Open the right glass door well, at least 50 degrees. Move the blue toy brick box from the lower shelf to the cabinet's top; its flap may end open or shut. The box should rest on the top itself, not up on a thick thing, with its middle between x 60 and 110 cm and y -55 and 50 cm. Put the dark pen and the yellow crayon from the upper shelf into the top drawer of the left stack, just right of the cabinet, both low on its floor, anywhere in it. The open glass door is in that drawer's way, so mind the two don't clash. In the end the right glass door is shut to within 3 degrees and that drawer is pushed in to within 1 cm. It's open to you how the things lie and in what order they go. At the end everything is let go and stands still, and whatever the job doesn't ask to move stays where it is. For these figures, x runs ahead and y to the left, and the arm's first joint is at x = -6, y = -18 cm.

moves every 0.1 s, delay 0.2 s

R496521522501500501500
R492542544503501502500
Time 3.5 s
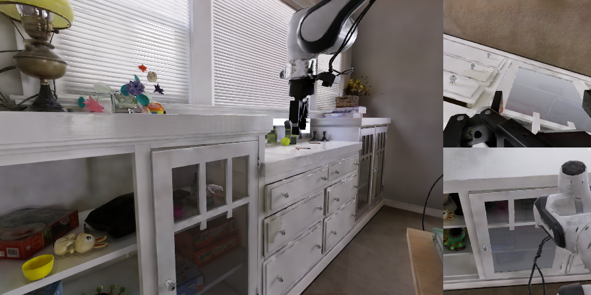C506 R564507422505599514446514417087e629401324

R492564562503501503494
R495579572503501502494
R498582575503502503492
R499579576503502505500
R501570577505503506493
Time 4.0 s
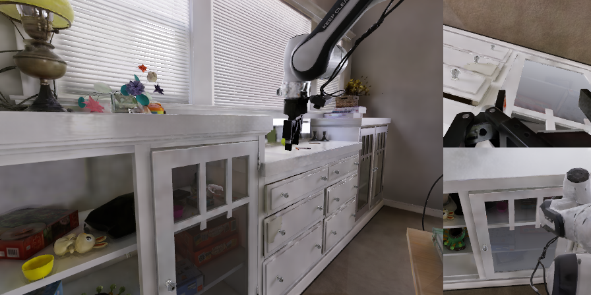C506 R562523436501598517444515419081e618402337

R504563578506503507500
R509554579508504507493
R511548580509505508500
R518544579511506507492
R523543578512507506500
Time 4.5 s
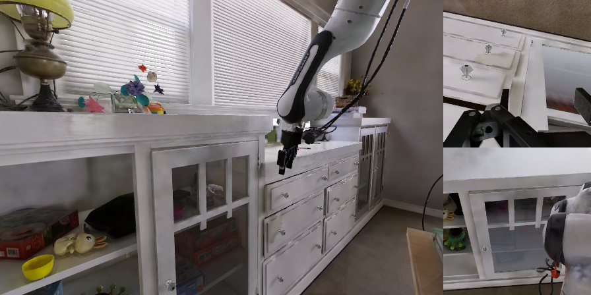C506 R565548461494597524437515423071e601414362

R532545574512508504492
R538547571513508503500
R527534551509506502500
R513521532506503502500
R500507517503500502500
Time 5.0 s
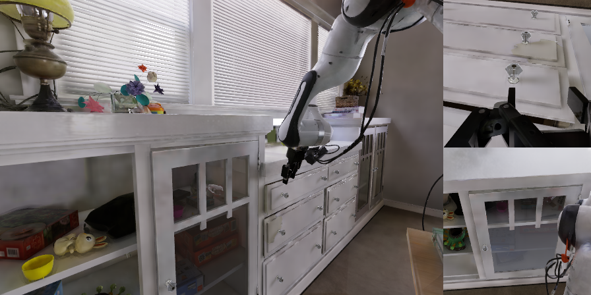C506 R578564486493592537429521433061e599429381

R493497510503499502500
R494494506
R497495504
R500497502
R501499501
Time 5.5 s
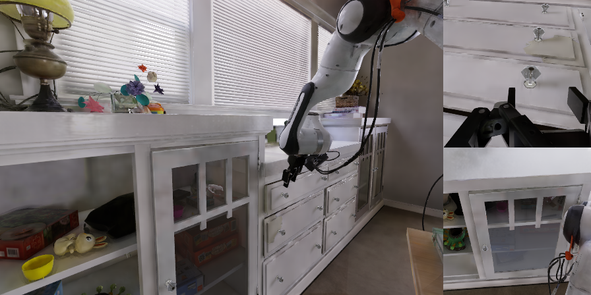C506 R579568492492591541427523436061e600435386

hold
hold
hold
hold
hold
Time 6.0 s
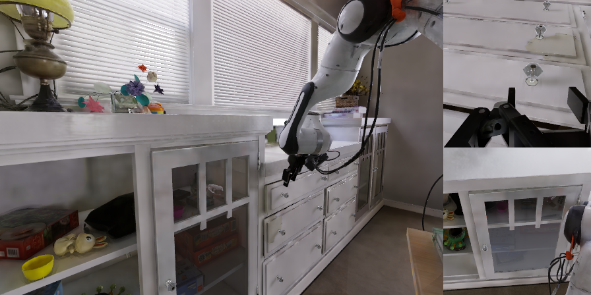C506 R579568492492591542427523435061e600435387

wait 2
R500517507
R498534515
R497549523
R497559529
R497553528
R496543526
R496526520
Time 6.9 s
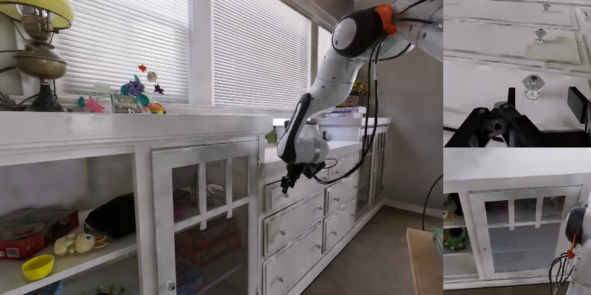C506 R579579496492591541427522435061e600443392

R496513515
R497504510
R498501506
R499501504500499500460
R499502502500499499460
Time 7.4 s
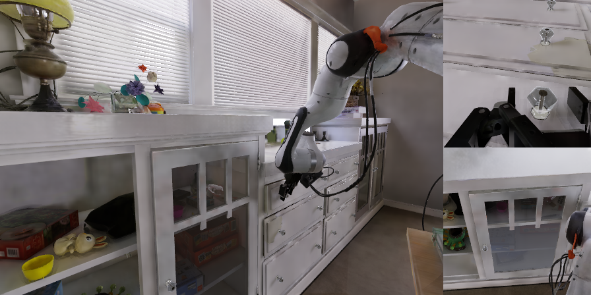C506 R578587501492591541427523436061e599453396

R499503502499499499460
R499503501499499499460
R500503500499499499460
R501501499499500499467
R500501499499500499467
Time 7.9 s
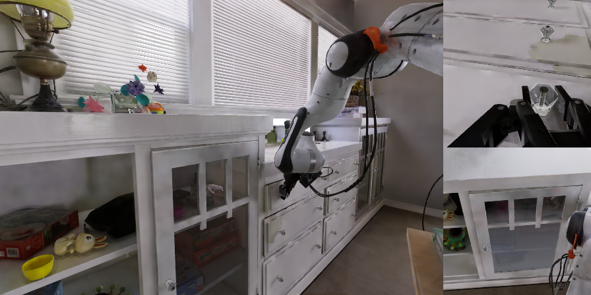C506 R578587501492590542427523435033e599453397

R500501499499500499467
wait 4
R508501491
R515501483
R528501468
R542501452
R555501437499500500490
R565501427
R570501421497500500490
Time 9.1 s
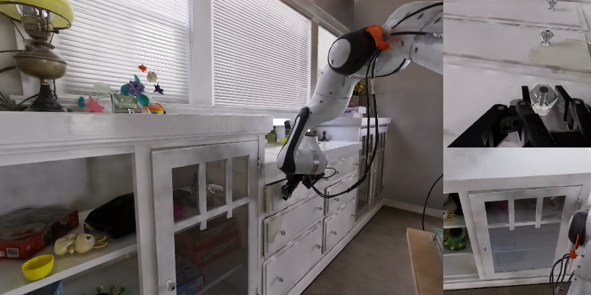C506 R581587498491590543427524436033e602451396

R572501419496500500490
R571501420496500500490
R569501423496500499490
R560501433497500499490
R551501443497501499490
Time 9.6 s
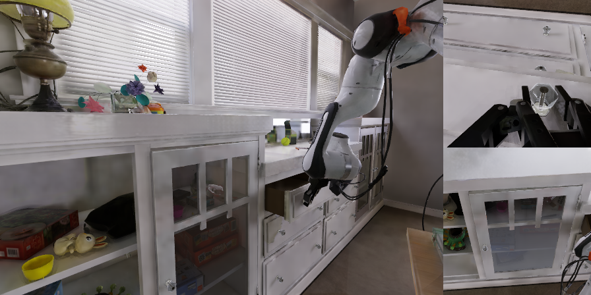C506 R599587478489590543427522435033e618442395

R536500459
R524500473
R516500482
R511500487
R510500489
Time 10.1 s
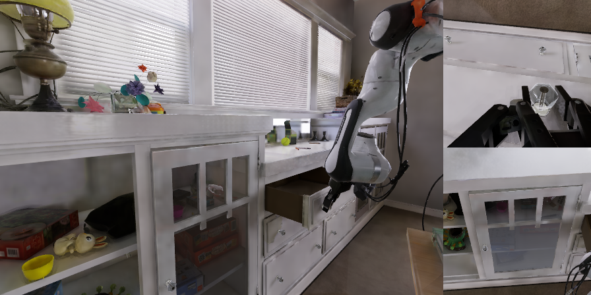C506 R611587464489590541427521435033e628438393

R510500489
R510500489
R510500489
R510500489
R509500489
R509500490
R509500490
R509500490
R509500490
R509500490
R509500490
R509500490
R509500490
R509500490
R509500490499501500528
R509500490499501500528
R509500490499501500528
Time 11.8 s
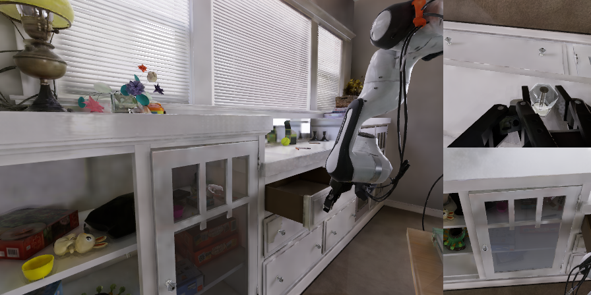C506 R611587464489590541427521435033e629438392

R506499493500500500522
R500496498501499500513
R495495501502499500505
R494494503
R495494502
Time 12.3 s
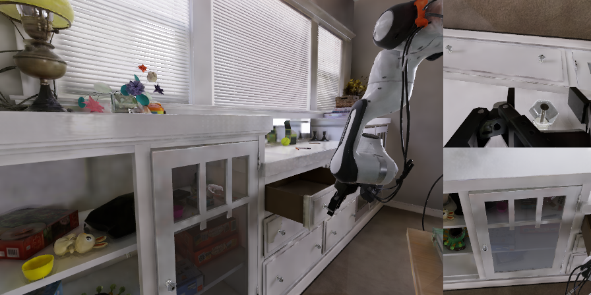C506 R615589460490591540427520435061e631438392

R497495501
R499497500
R500498500
hold
hold
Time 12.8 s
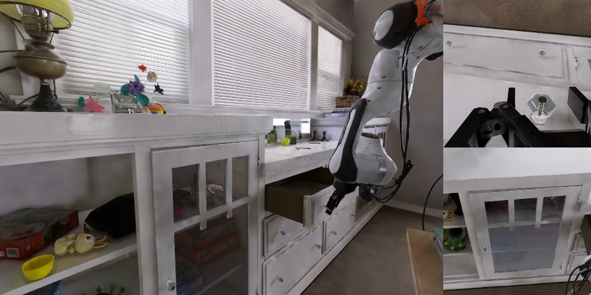C506 R614588461490591541427521435061e631437392

R503486492
R506473485
R511454473
R516439464
R486456455494505503500
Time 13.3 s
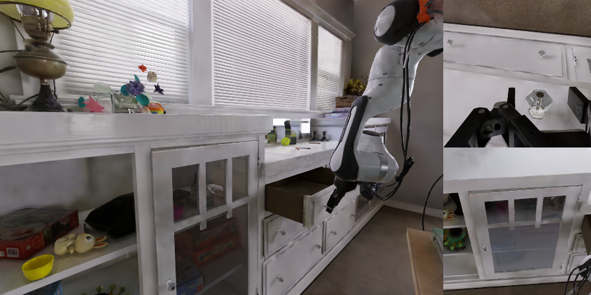C506 R614584459490590542428522435061e630434390

R455479448489509506500
R427501442485511507500
R415513441484513507500
R416517445485512506500
R421517451486512505500
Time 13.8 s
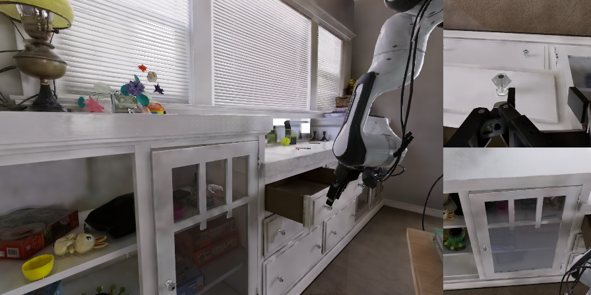C506 R603573444488592536424515437061e624421378

R425516462488510504500
R425517470490509503500
R418519480493506504500
R412523487495504504500
R408528492496502504500
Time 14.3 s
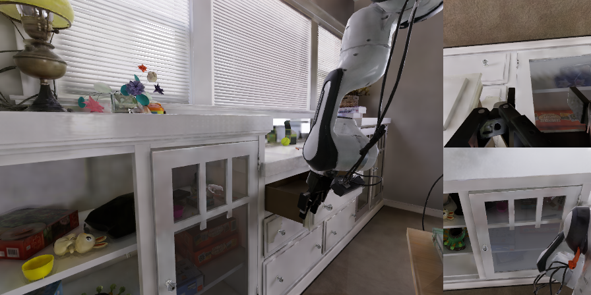C506 R572578426485596525419503442061e604422375

R406533493496501504500
R405536492497501505500
R406538491497501505500
R409539490497501506500
R411540489496501506500
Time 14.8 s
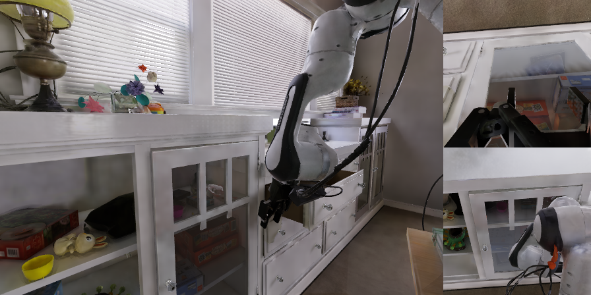C506 R537583419479595523421497439061e585429372

R414540490496501507500
R416541491496501508500
R419541489496501508500
R419542485495502508500
R421542480495502509500
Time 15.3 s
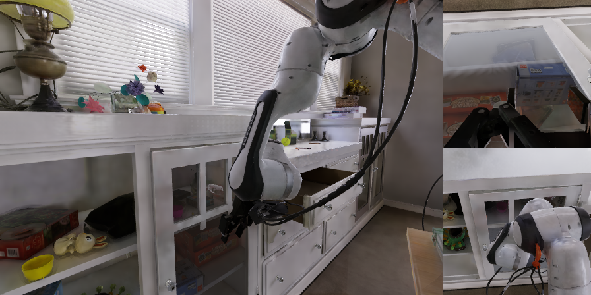C506 R505591412469593521425490435061e569442370

R421542477495502509500
R425541474495502509500
R428541473495502509500
R449534482496503506500
R469527493497503504500
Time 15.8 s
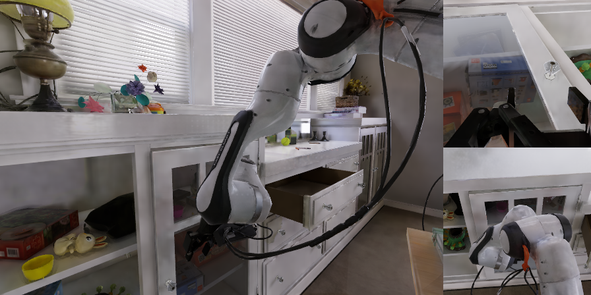C506 R477600402459590517429480433061e559457368

R485520502497504502500
R494515506497504501500
R497512506497504501500
R499512504497504500500
R500511502497503500500
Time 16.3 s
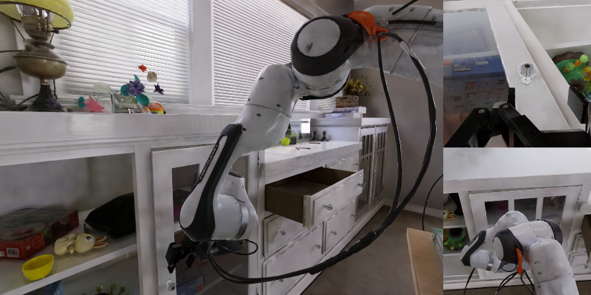C506 R467605398455588516430476433061e555466366

R500509500
R500505499
hold
R499499499
R500498499
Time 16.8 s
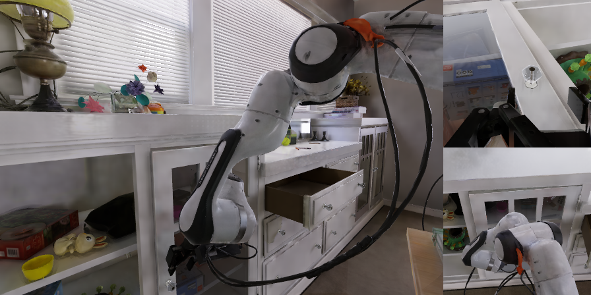C506 R467608399455588516427475436061e555468367

R500498499
R501498498
R501498498
R501498498
R501498499
R501498499
R501498499
R501498499
R494514503
R486530506
R479544511501500500496
R474555515
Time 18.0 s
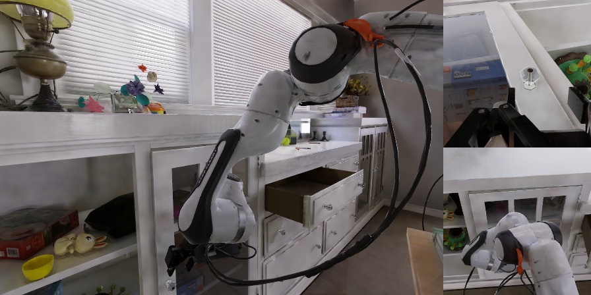C506 R466609399456588514428474436061e554470366

R475552515503500501500
R476545512504500501500
R481530509504500501500
R485518508503501501500
R489510506503500501500
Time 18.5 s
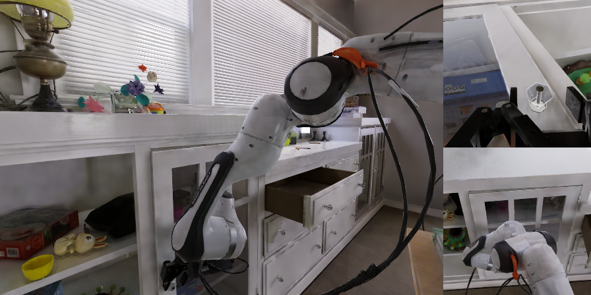C506 R461623401456589513428474436057e552483365

R492506505
R495505505502500500460
R496506503502500500460
R497506502502500500460
R498505501502500500460
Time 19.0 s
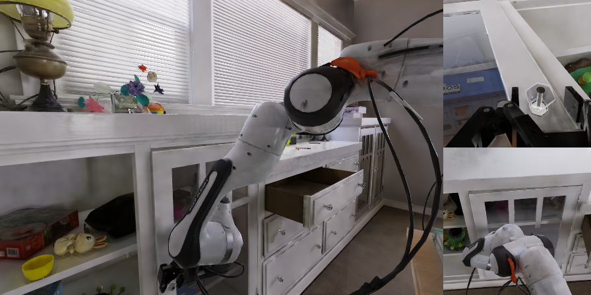C506 R459625403456588514428474436049e551488363

R499504500501500500464
R499502498500500500469
R500502497500500500469
R500502497500500500469
R500502497
